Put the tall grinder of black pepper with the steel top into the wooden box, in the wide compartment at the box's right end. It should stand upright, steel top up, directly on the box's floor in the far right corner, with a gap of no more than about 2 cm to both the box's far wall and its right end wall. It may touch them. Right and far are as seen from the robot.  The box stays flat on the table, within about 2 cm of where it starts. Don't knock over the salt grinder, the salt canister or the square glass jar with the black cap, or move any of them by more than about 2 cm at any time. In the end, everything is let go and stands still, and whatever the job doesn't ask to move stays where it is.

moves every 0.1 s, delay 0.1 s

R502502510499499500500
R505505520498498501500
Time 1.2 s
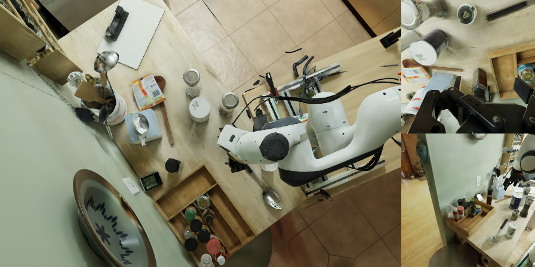C584 R520771265473596504526511404088e655697293

R510509541496495502500
R514512559495493504500
R518514573494492506500
R522515578494491507500
R523516576493490507500
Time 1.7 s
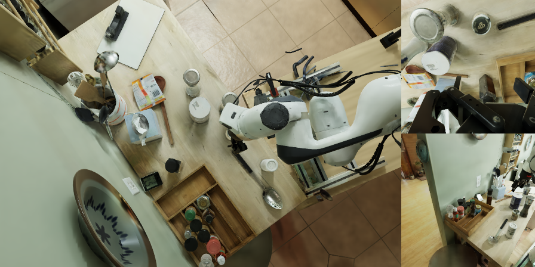C584 R523776282474596497531506405088e660701295

R523515573493490508500
R519513562494490507500
R516511554496491506500
R511508539498493505500
R509506530499495504500
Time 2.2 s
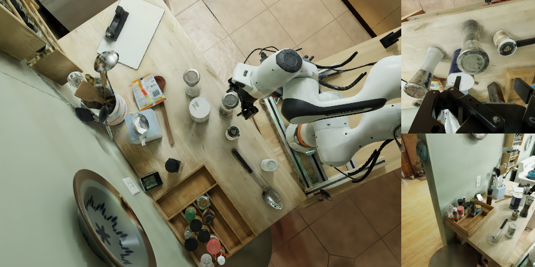C584 R531781307468594486540499408088e670710297

R505503518500496503500
R502500512501497502500e504506505
R500498507
R500497506
R499496504
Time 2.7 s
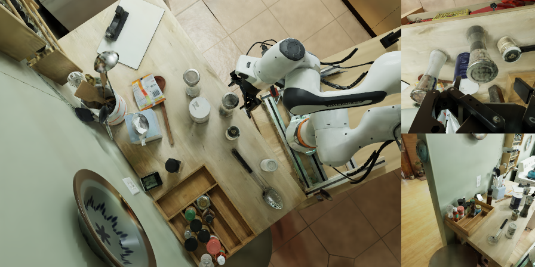C584 R533784312468593484542499409088e671711297

R499496503
R499496503
R499496501
R499497500
hold
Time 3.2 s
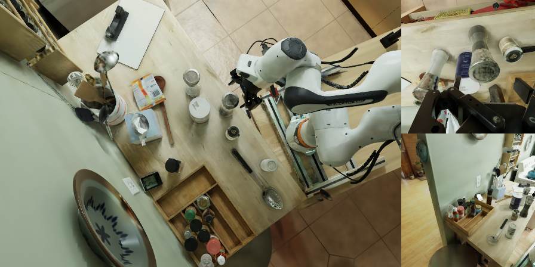C584 R532783313466593484543500410087e672712297

hold
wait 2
R501501501
R501501501
hold
hold
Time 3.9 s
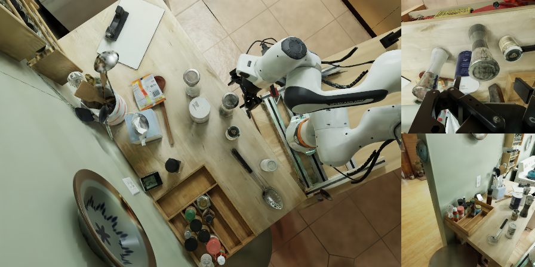C584 R532782313466593484544500410087e672712298

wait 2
R498509499
R495517498
R491526496
R487533493
R486534492
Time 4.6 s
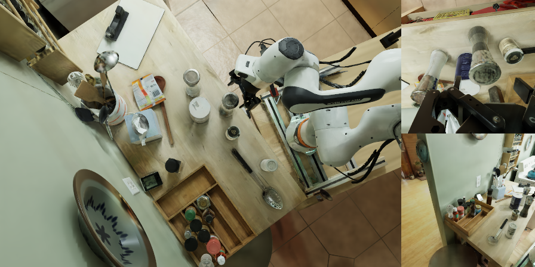C584 R532786313467593484544500410087e670711299

R487533492
R490526494
R492521495
R494514496
R496509497e497499503
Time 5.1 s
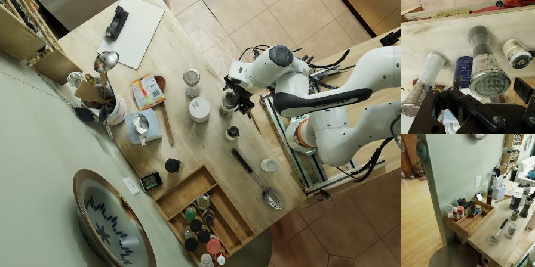C584 R529795312469594484544499410087e663705301

R497505497e500501503
R497503496499501503500
R497501495499502503500
R497501495499502503500
R498501495
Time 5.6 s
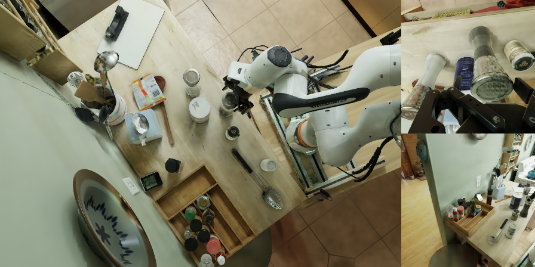C584 R528796312468593484545500410087e662704302

R499501496
R500500497
hold
hold
hold
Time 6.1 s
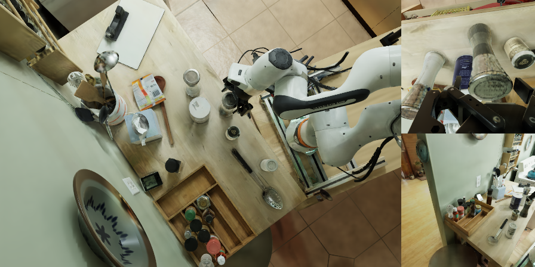C584 R527797311467593484543500410087e662704302

hold
hold
R501501502
R501501502
R501501501
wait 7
R501500501500500499460
R501500501500500499460
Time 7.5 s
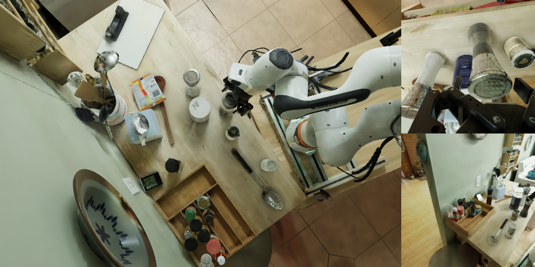C584 R527797311466593484543500410087e663705302

R501500501500500500460
R500500501500500500460
R500500500500499500460
R500500500500499499460
R500500500500499499460
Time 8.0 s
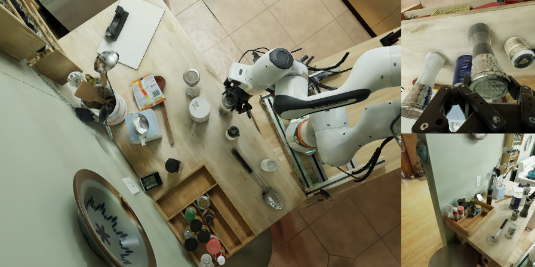C584 R527797311466593484543500410064e663705302

R500500500500499499460
hold
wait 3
R500490500
R500479499
R498458496
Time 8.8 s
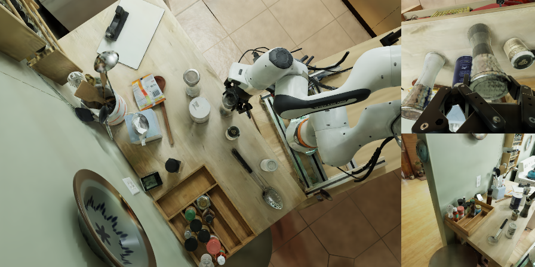C584 R528797311468593484544499410064e663705302

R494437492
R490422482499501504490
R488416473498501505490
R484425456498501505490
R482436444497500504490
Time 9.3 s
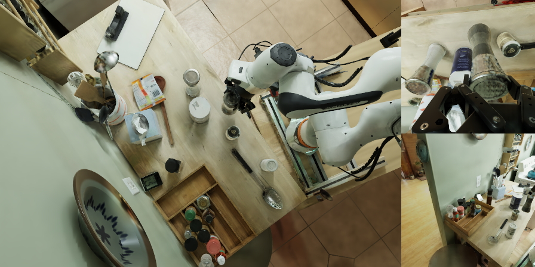C584 R528778307470594485546501411064e666708302

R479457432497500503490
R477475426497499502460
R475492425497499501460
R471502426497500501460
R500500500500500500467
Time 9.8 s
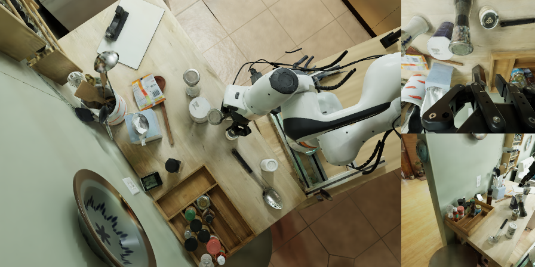C584 R522765283469593483550501413028e663707306

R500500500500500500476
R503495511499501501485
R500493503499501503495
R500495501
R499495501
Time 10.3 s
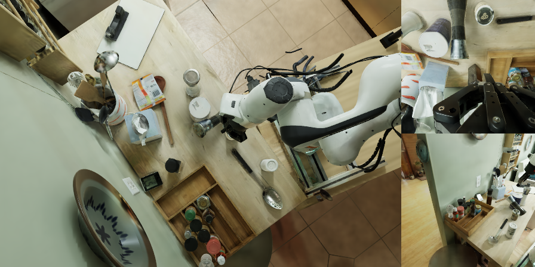C584 R521766280470594483551501414000e660704306

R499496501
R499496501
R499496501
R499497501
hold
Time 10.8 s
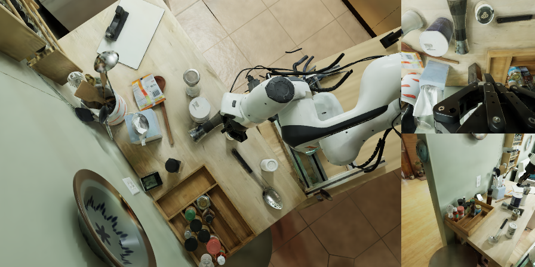C584 R521765280469594483551501414000e661705307

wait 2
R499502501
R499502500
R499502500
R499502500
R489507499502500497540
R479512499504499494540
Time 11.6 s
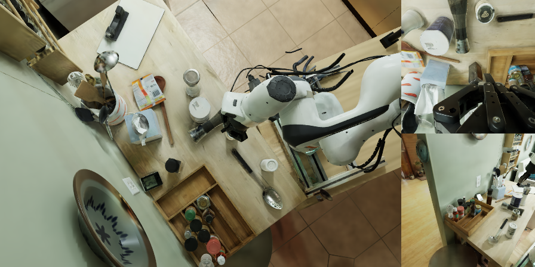C584 R521765280469593483550501414001e660704306

R462525499508499487540
R447533498511498482540
R436544497513497478540
R431553497514497476540
R434562497515497475540
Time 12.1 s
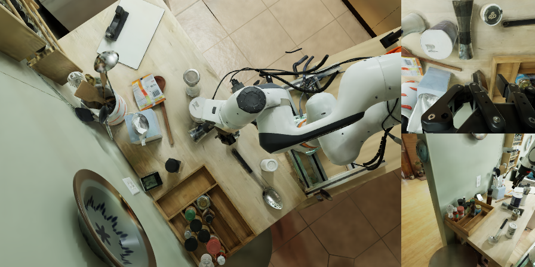C584 R511775280482598491552501414041e641693301

R439568498515497475540
R450571497514496475533
R458573497514496476524
R469567497510497482515
R476561497506498488507
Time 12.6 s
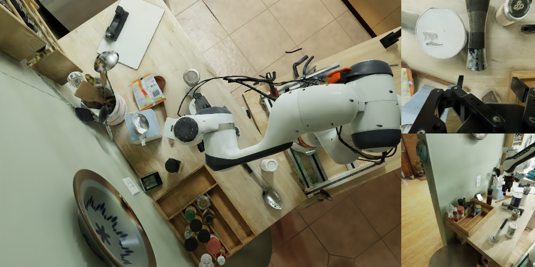C584 R495801280509599509554502416084e600684285

R483545496502498494500
R487532496500499497500
R490515495
R491504495
R492498494
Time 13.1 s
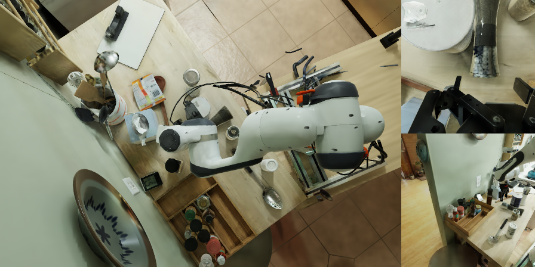C584 R492818281517597514555502416087e583689275

R493496494
R494496494
R495497494
R496498495
R498499497
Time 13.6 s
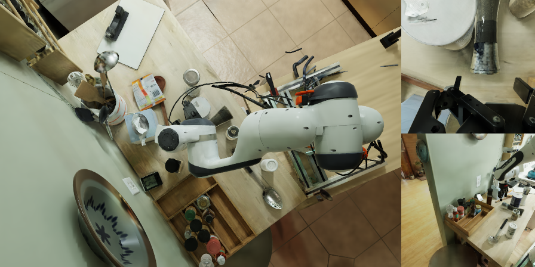C584 R490817280516598513555502417087e582689274

hold
hold
hold
hold
hold
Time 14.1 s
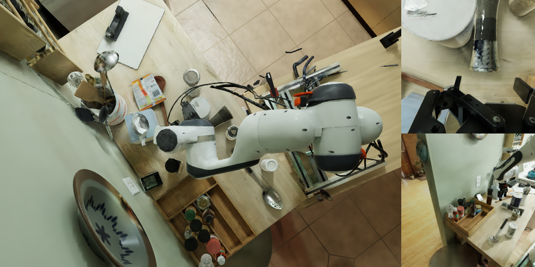C584 R490817280517598512556501417087e581690274

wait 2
R503508500
R506517501
R508526502500499499500
R510534503
R509538504
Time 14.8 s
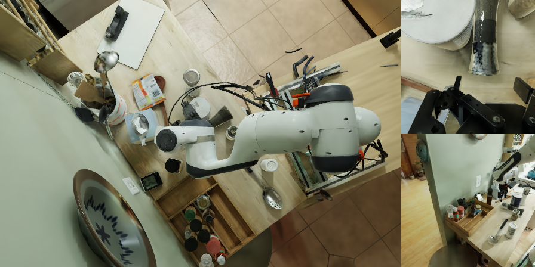C584 R492820280519597513556500417087e580690273

R509539505
R507534504
R506530504499500501500
R505523503
R503519503
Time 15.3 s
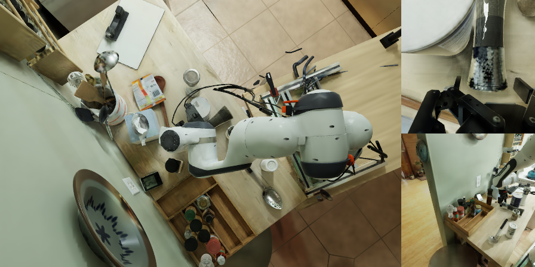C584 R494832281521597513556499417087e575693270

R502513502
R501508501
R501505501
R501504500
R501503500
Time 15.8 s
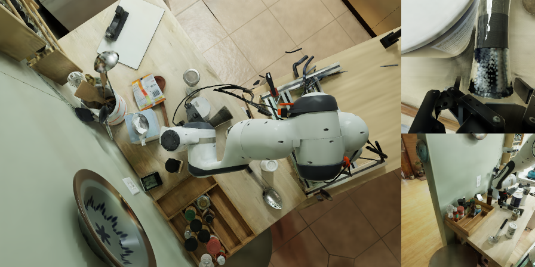C584 R495835282522597513556499417087e573694268

R501503500
R502503500
R503502500
R503500499
R502498498
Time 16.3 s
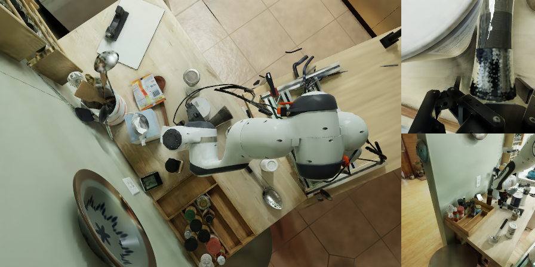C584 R495836282520597513556499417087e572694269

R501497498
R501497499
R501497500
R501499500
hold
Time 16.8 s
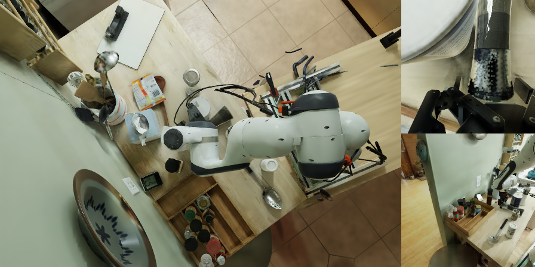C584 R495836281519597512556499417087e573694269

hold
hold
R500500501501500500460
R499500501501500500460
R499500501501500500460
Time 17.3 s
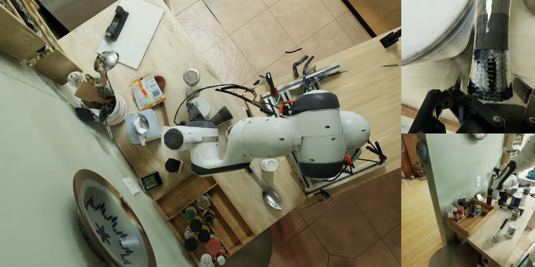C584 R495836281519597512556499417080e573694270

R499500501501500500460
R499500501501500500460
R500500501501500500460
R500500501501500500460
R500500501501500500460
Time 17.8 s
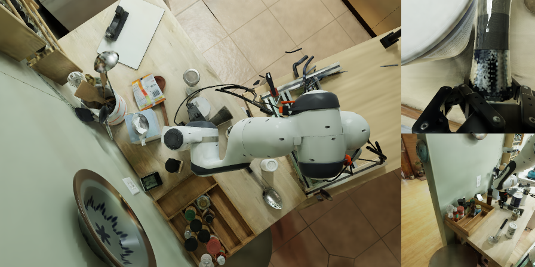C584 R495836281519597512556499417064e573694270

hold
hold
hold
hold
R500494500
R500487500
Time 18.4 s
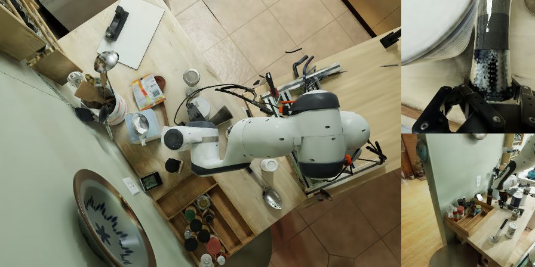C584 R495836282519597512556499417064e574694270

R500476499
R501466498
R503457496
R504451496
R505449496
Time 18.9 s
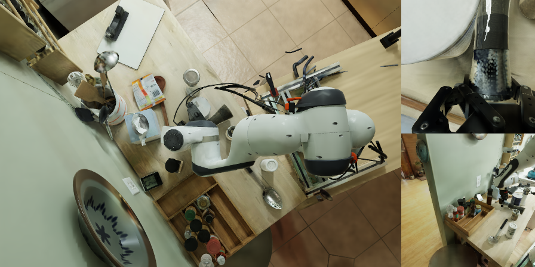C584 R495829282518597514557501418064e578692272

R505449496
R504450496
R504451495
R504451495496501503490
R503452494494501507490
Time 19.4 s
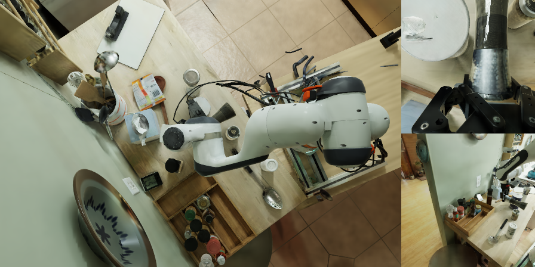C584 R496814281518598513556501417064e588687278

R504451493490500512490
R507452493488500515490
R509453491486500518490
R509454490484500520490
R509455488484499522490
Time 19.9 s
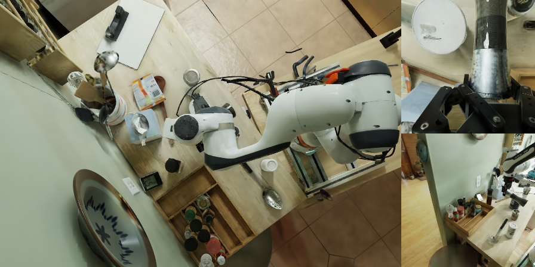C584 R495798279503600502556501417064e603684287

R508455487484499522490
R507458486484498521490
R506460485485498520490
R504467487487498517490
R503473488489498514490
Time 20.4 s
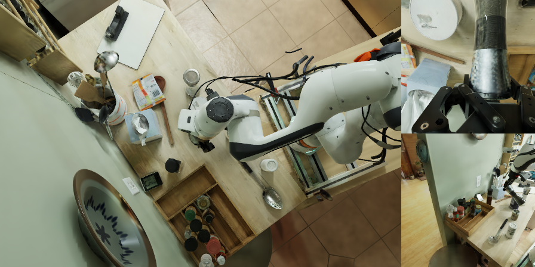C584 R496785275479597487555501416064e622686298

R502482492492498509490
R501488495495498506490
R499491498497498504490
R497493499497498503490
R496493500498498503490
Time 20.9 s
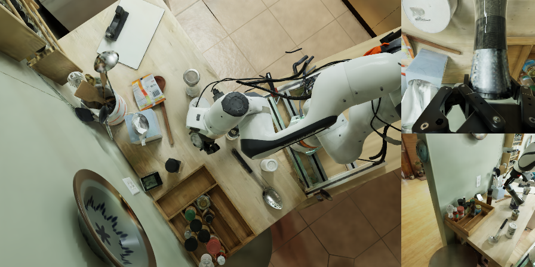C584 R497781272471594481555500416064e630688303

R496493500498498503490
R497494501
R499495501
R499497500
hold
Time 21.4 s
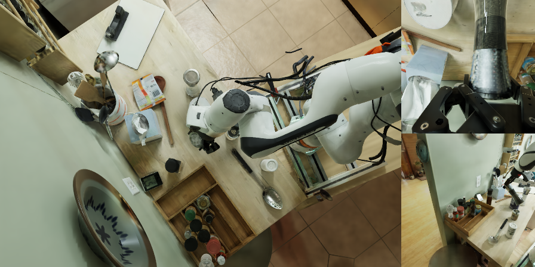C584 R496780273469593479556500417064e630688303

hold
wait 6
R503498493499501500490
R506496485498500502490
R510491470497500504490
R514487459495501506490
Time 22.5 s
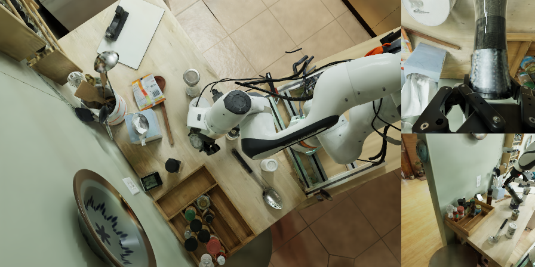C584 R497779270468592478557500418064e631689303

R514484449494501507490
R512483443492501508490
R504485439492501508490
R497488437491501508490
R487492439492501508490
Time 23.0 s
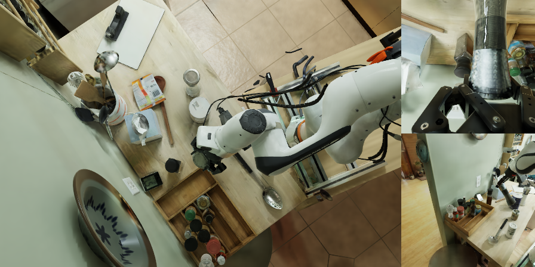C584 R499774252459587473558501418064e634689303

R479496440492500508490
R470502444493500507490
R463506446493501507490
R456509449493501507490
R450510451493501507490
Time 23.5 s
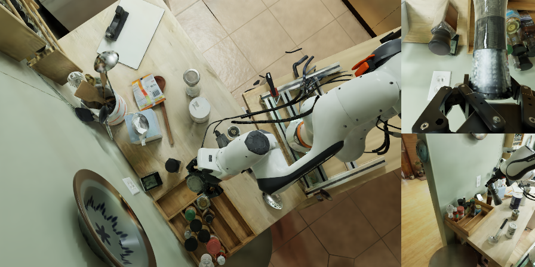C584 R493773232450579464559500419064e623687300

R446512453494500507490
R447512458496499507490
R455508468498499506490
R460505473499499507490
R469500479499499506490
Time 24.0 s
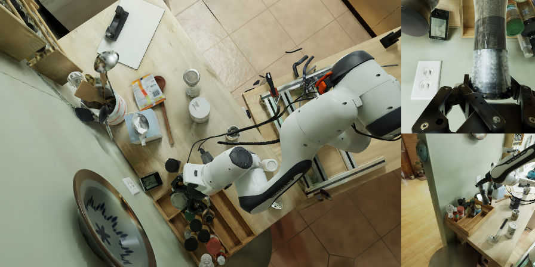C584 R478778218444572458558497418064e600685293

R470500479498499506490
R475499482499499505490
R476499482499499505490
R477498483499499505490
R482496486499498504490
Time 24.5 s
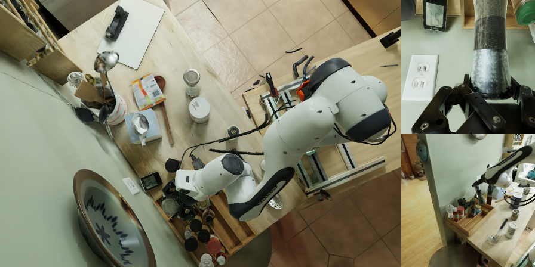C584 R471781213441568457558498418064e589687290

R486494489500498503490
R490492492500498503490
R492491493500498503490
R493491494500498503490
R493492493500498503490
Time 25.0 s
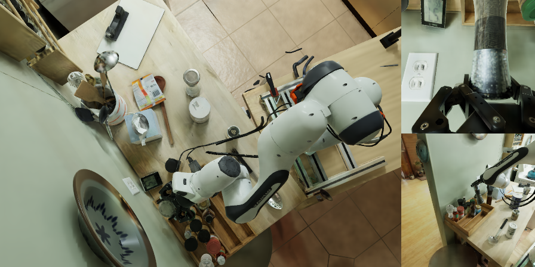C584 R468782211440567457558499418064e586688289

R494493494
R496495496
R499497498
hold
hold
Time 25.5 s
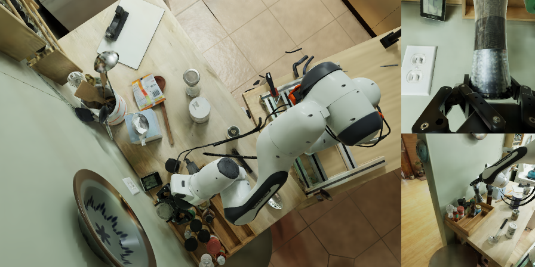C584 R466780210439566456559500419064e585688288

hold
hold
hold
hold
hold
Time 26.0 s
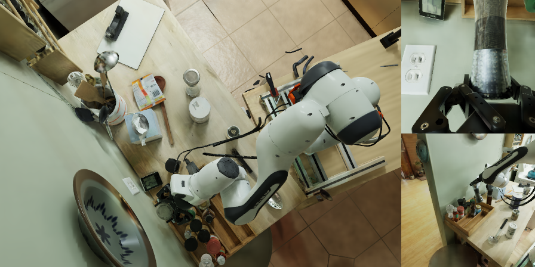C584 R466780209439566455559500419064e585688289

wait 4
R501501499
hold
hold
hold
R502507499499500500490
R503513499498501501490
R503520499498500502490
R504525498497500502490
